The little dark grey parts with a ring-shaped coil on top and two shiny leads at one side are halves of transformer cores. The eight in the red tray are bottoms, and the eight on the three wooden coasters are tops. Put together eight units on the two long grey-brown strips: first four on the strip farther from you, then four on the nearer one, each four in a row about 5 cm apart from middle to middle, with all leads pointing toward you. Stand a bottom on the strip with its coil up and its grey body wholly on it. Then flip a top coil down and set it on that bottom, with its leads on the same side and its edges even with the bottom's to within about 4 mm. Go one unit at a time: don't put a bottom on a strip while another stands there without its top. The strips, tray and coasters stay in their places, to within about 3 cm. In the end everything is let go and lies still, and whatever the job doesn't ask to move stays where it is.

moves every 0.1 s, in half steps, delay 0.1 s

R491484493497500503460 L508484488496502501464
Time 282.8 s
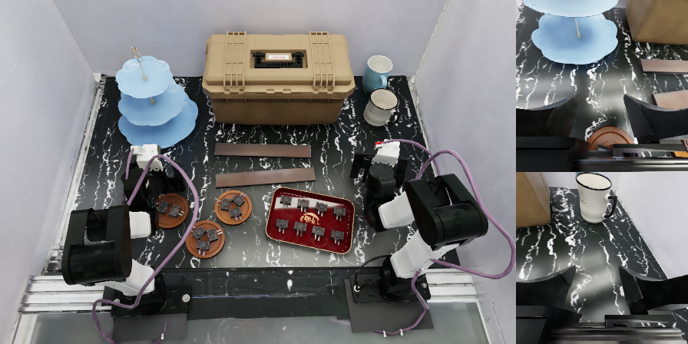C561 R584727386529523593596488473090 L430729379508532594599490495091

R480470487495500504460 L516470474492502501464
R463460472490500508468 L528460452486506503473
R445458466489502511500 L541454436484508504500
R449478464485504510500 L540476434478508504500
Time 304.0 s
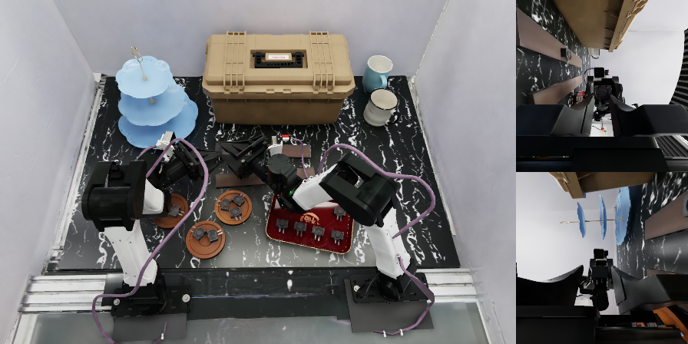C561 R476704384433501574498600496058 L473710379576502565498400505030

hold
hold
hold
R501506502497500499500
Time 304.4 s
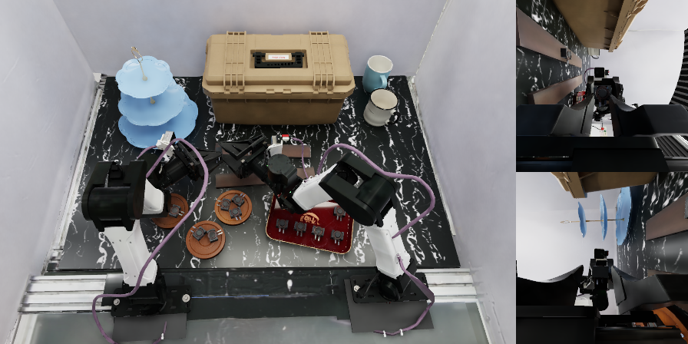C561 R476704384433501574499600497058 L473710379576502565498400505030

R501508502495498498500
R499510503493498499500
R500514504492498497500
R500512506492500497500
R502514506492500497500
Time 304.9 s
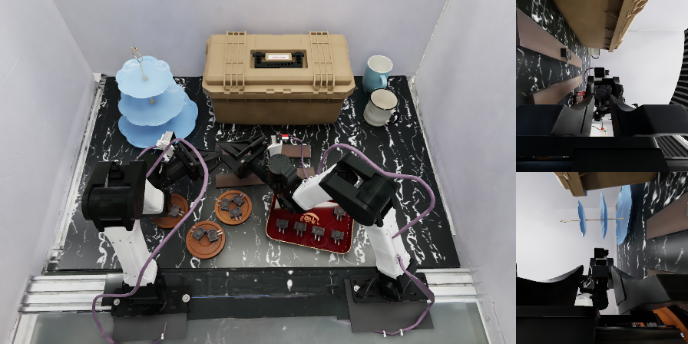C561 R475704383432501574499600497058 L473710379576502565498400505030

R502514506492502497500
R502512506493502499500
R504512505493502499500
R502510506493502499500
R502510506493500499500
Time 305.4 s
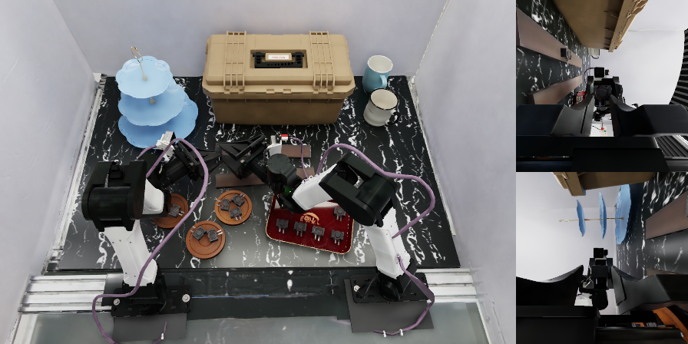C561 R475704383432502574500600496058 L473710379576502565498400505030

R504508505
R503504503
hold
hold
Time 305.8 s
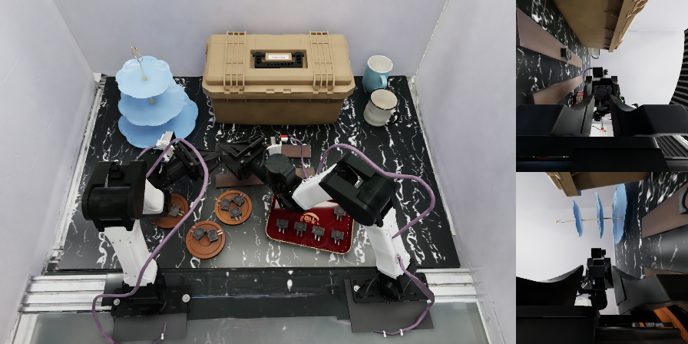C561 R475706383432505573500600494058 L473710379576502565498400505030

R501496502
hold
hold
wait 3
R500498500502502499462
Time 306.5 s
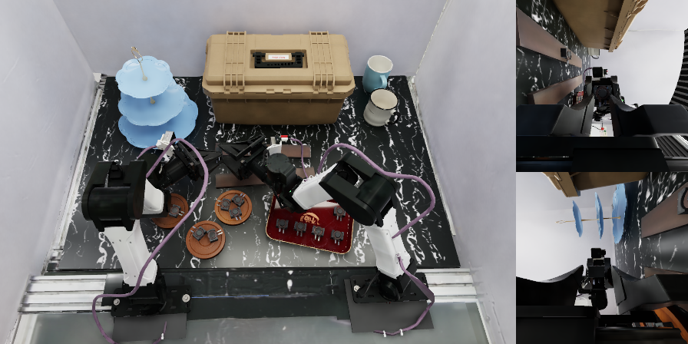C561 R475706383432505573500600493058 L473710379576502565498400505030

R500496500502502499462
R500496500502500499471
R500500500502500499491
R500500500502500499491
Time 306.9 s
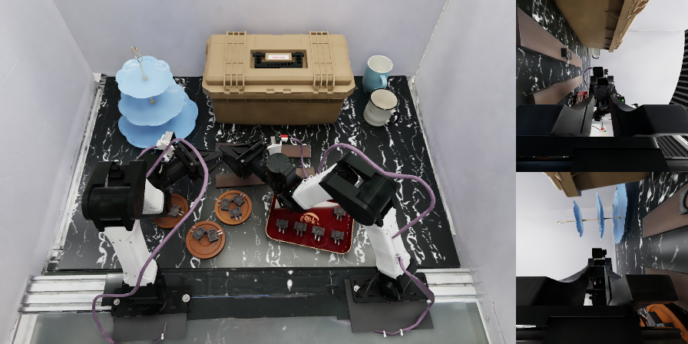C561 R475705384432504573500600494030 L473710379576502565498400505030

R499500498502500499491
L500498500500500500520
L500498500500500500520
L500498500500500500518
hold
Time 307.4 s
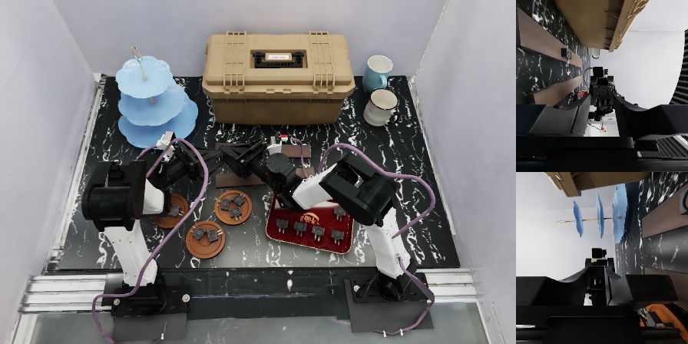C561 R475705384432504573500600494030 L473710379576502565498400505048

hold
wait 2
R508500503 L495498498
R514500507 L489498494
R521500509 L484498491
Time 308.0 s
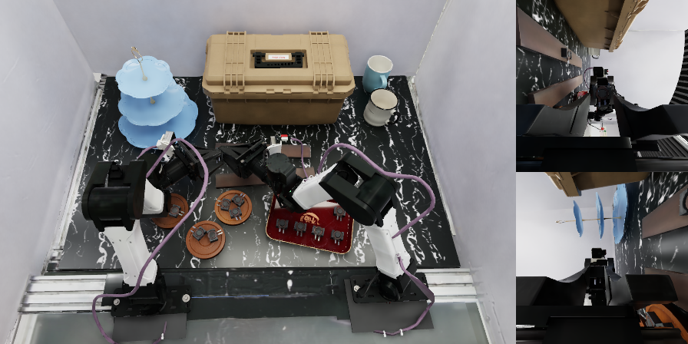C561 R475705384432504573500600494030 L473710379576502565498400505049

R529500512 L476498488
R530500510500500494490 L476498484502502506500
R527500504500498485490 L480500476506506510500
R523496504501498471490 L488502466513514523500
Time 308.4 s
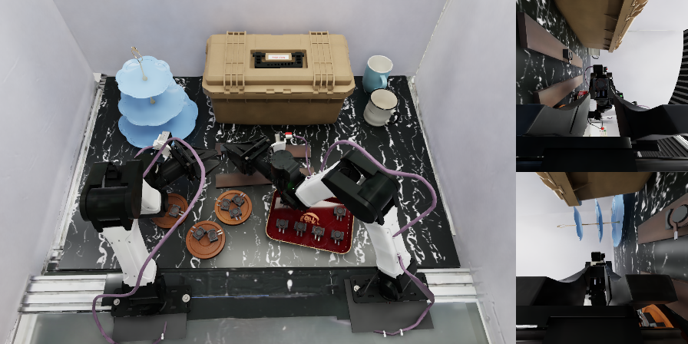C561 R479707387433507574503600494030 L470710378576502565499400504049

R520492503503496458490 L495506457519520531500
R519492505503498449490 L501514448522524539506
R519500510503498443490 L505522442523526540506
R516506513501498439490 L506528439521526541500
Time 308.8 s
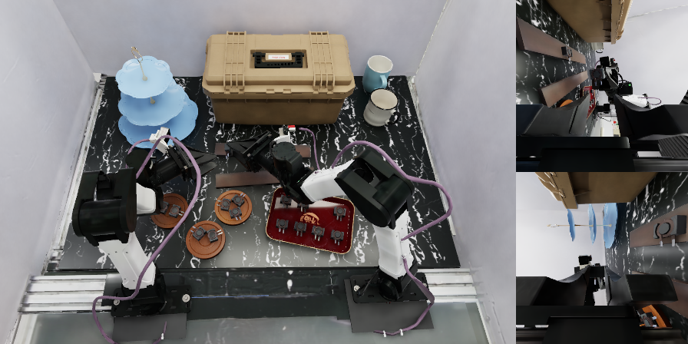C561 R480705388435518574522597496030 L470709373581506558514402490054

R520516513501498437490 L504534440521526541500
R525520514500500435490 L504534440520526544500
R529520514499502434490 L504534440522528543500
R533518517501504433490 L504530440522528543500
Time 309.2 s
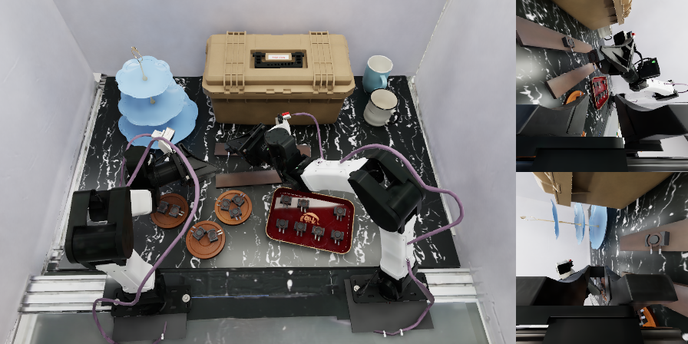C561 R480707390440535572548588498030 L470711367585516551532409475054

R535514516502504435490 L506532435522530543500
R538514515502504435490 L507534432519530542500
R540518514501504433490 L511534431519532542500
R539524512501504433490 L509534432518530545500
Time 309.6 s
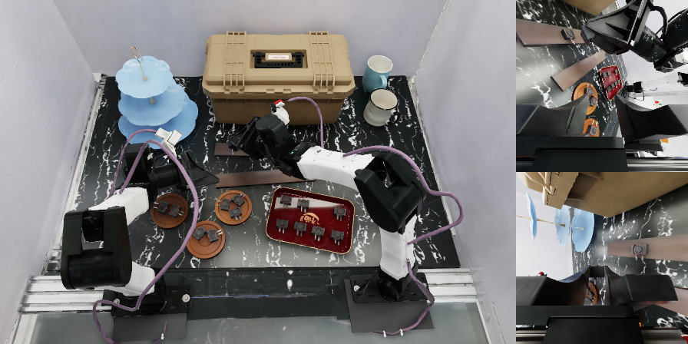C561 R481707394451547573569572500030 L470713360587526542545421458054

R538534508500504431490 L506534435519528546500
R536552505499504427490 L504534436520528546500
R537562500495504424490 L503534436520528546500
R537558500495504424490 L501534437520526546500
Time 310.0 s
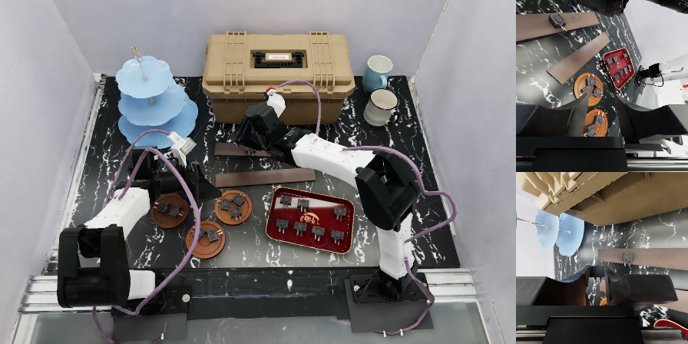C561 R483708398465557575586551501030 L471716352585539535552438442054

R540548503498504425490 L499534438520526546500
R542542503500504425490 L498530441523526547500
R543540500500504425490 L498532441521524548500
R542542496499504434490 L496536441519524546500
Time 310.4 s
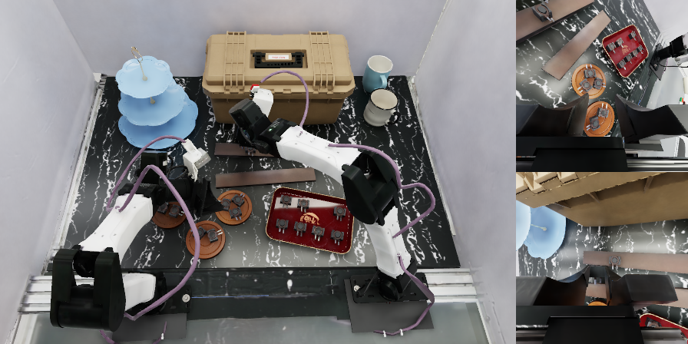C561 R484712400482563575597525502030 L472718346581551530554459427054

R539542491499504444490 L492538443515520543500
R539538489498506458490 L487540451510514535500
R530530490499506470490 L486542454506512532500
R522524491501506480490 L485544457503510529500
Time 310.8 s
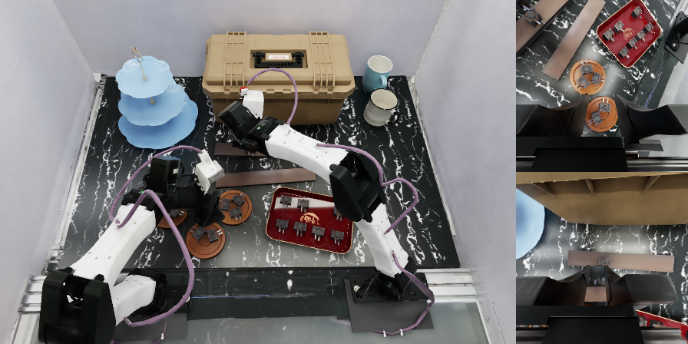C561 R486717400494566575600507502030 L473718341575559530551477417054

R516520491500504485490 L487542458500510528500
R514522492501504487490 L488540460500508526500
R511524491501504487490 L488536464498506522500
R511530491502504488490 L485534469496504517500
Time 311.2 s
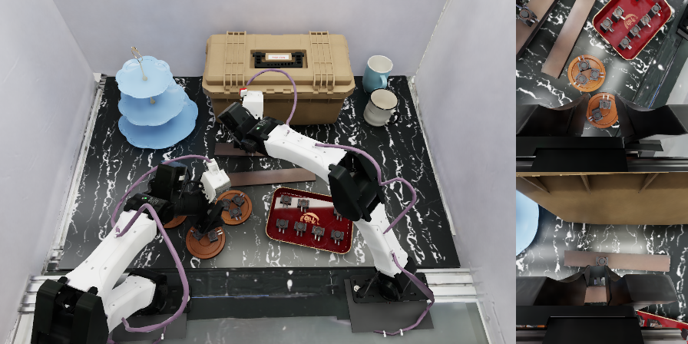C561 R487717400495566575600505502030 L473720338571564529548487414054

R511534491500504489490 L485532474493500514500
R511534491500504489490 L485532478491500510500
R510530492500504489490 L488530477490500508500
R510528492500504489490 L488530477490500508500
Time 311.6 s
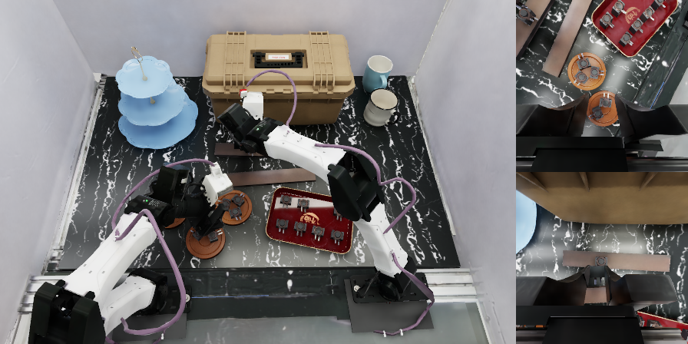C561 R487718400495566575600505502030 L473720338569566530548489413054

R510528492500504489490 L488528477490500506500
R510526492500504489490 L491524478490500506500
R510524492500504489490 L495514487493500505500
R510522492501504491490 L498506494
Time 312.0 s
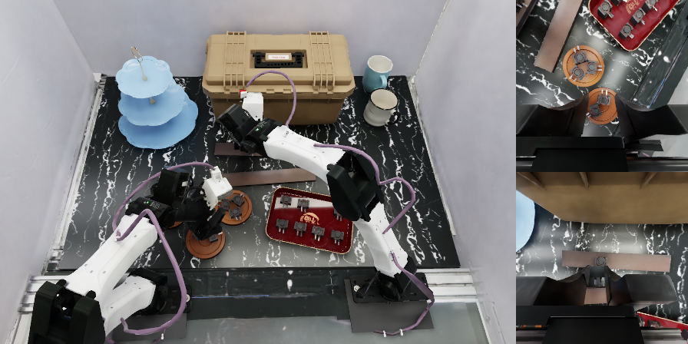C561 R487720400497566575600503501030 L471723335567569527549487414054

R508516493501504493490
R507508495
hold
R501496502
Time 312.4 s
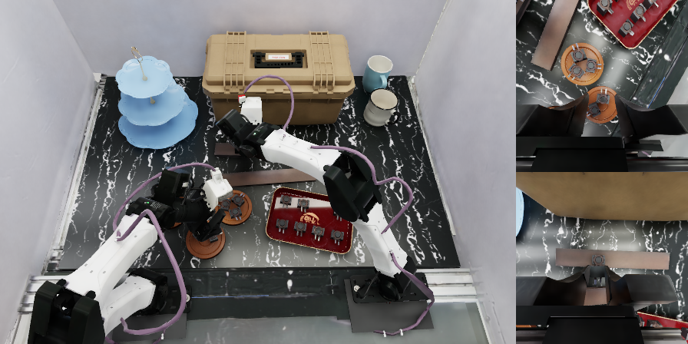C561 R488722399500566575600499501030 L471724335566570527549487414054

hold
hold
hold
R501504513503502503490 L501502493507506506500
R501512523506504504490 L503504486512512514500
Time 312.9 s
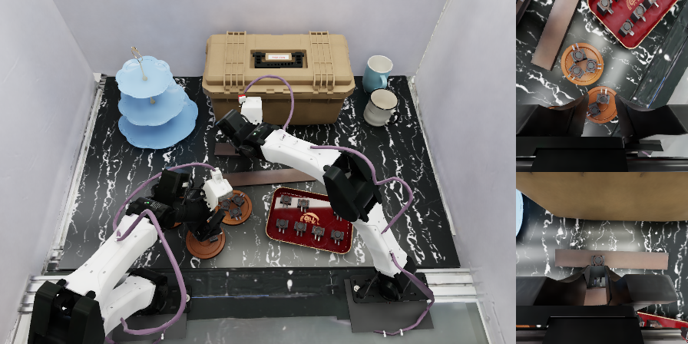C561 R488722399500566575600499500030 L471724335566570527549487414054

R501512523505504502490 L501504487512510514500
R504516526505506502490 L499508487514510518500
R507516527504506500490 L494516491513508521500
R507510527505506502490 L494520490512508519500
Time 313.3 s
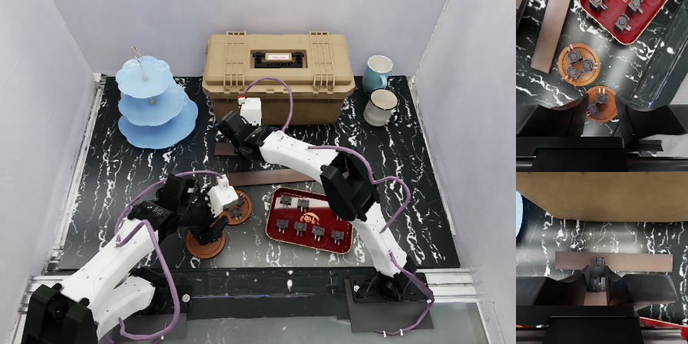C561 R487725401501564577600499500030 L472725332563573527543496410054

R505506524505504502490 L493520494510504513500
R506504521503504503490 L491518504507500508500
R508504520 L495516509506498504500
R509508518 L500514511506498500500
